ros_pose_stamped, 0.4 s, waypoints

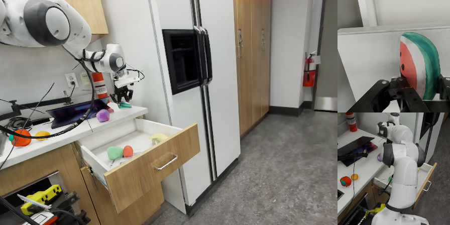R 624 473 247, 2 20 -98, -100 6 0, 39. Camera 185 -437 458, 62 73 -29, 72 -68 -15
pose: {position: {x: 0.6240, y: 0.4730, z: 0.2466}, orientation: {x: -0.682, y: 0.724, z: 0.066, w: 0.073}}
gripper: {position: 0.0388}

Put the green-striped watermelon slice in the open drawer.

pose: {position: {x: 0.6014, y: 0.3918, z: 0.3074}, orientation: {x: -0.658, y: 0.750, z: 0.041, w: 0.044}}
gripper: {position: 0.0004}
